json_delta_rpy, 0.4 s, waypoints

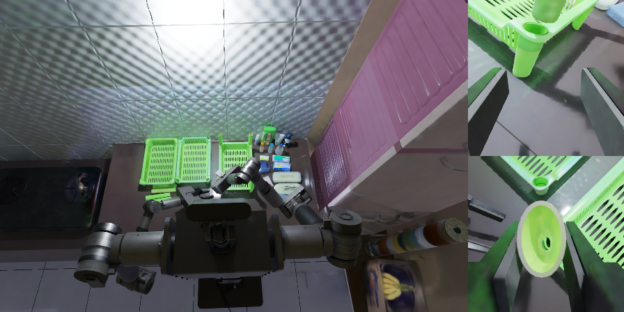R 368 20 202, 35 34 -87, 70 -72 0, 18. L 332 84 96, 34 -80 -49, -79 -53 31, 39. Camera -132 -33 1419, 46 -2 -89, -4 -100 0

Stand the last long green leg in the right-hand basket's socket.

{"right": {"position": {"x": 2.7, "y": -1.5, "z": -4.8}, "rotation": {"roll": -0.2, "pitch": -0.8, "yaw": 0.1}, "grip": 0.00}, "left": {"grip": 0.47}}
